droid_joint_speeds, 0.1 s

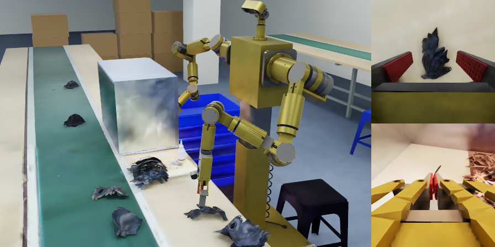R joints -51 22 -16 -114 136 -44 -64, 429 -408 43, 78 21 -59, 26 -96 1, 2. L joints -116 -67 121 -106 -34 110 -20, 471 431 63, 8 -3 -100, -31 -95 0, 82. Camera 990 1676 870, -32 -88 -34, -94 34 0

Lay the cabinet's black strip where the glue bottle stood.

[-0.68, 0.55, -0.23, -0.36, -0.39, -1.38, -0.18, 1.00, 0.00, 0.00, 0.00, 0.00, 0.00, 0.00, 0.00, 0.00]
